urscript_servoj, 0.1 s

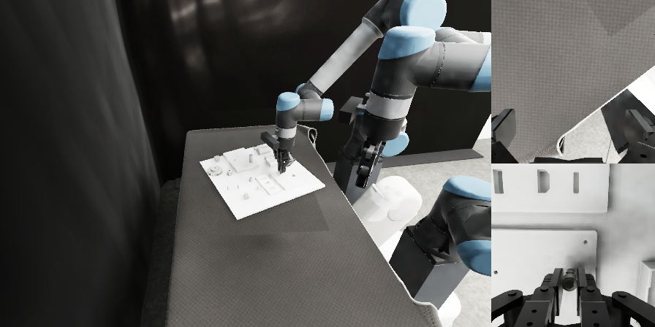R joints -186 -85 136 -141 -90 -24, 398 -154 46, 1 0 -100, 32 -95 0, 11. L joints -204 -118 116 -88 -90 17, 325 253 311, 0 0 -100, -66 -75 0, 85. Camera 672 709 696, -12 -81 -57, -99 15 -1
servoj([-3.2383, -1.4847, 2.3688, -2.4629, -1.5721, -0.4168]) # right
rq_move(221) # right
servoj([-3.5643, -2.0510, 2.0253, -1.5430, -1.5659, 0.2969]) # left
rq_move(0) # left

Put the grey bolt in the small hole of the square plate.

servoj([-3.2385, -1.4737, 2.3732, -2.4784, -1.5718, -0.4171]) # right
rq_move(255) # right
